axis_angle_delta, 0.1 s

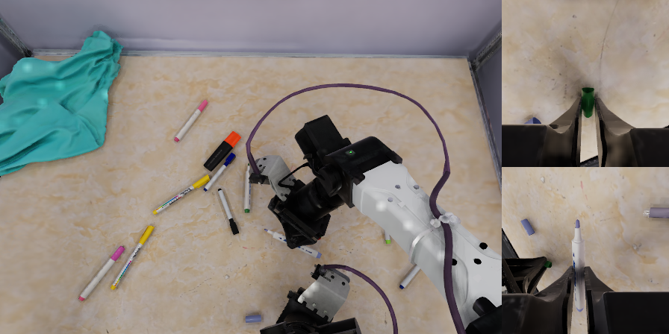R 276 -87 90, -22 52 -82, 80 -38 -45, 12. L 130 -97 17, 36 -23 -90, -52 -86 1, 11. Camera 163 -17 747, 36 1 -93, 1 -100 -1

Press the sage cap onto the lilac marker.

right position: -0.8 0.8 -0.5; rotation: 0.23 -0.81 -0.54 2.1; gripper: 0.0
left position: -0.2 0.7 0.8; rotation: 0.94 0.25 -0.23 2.0; gripper: 0.0
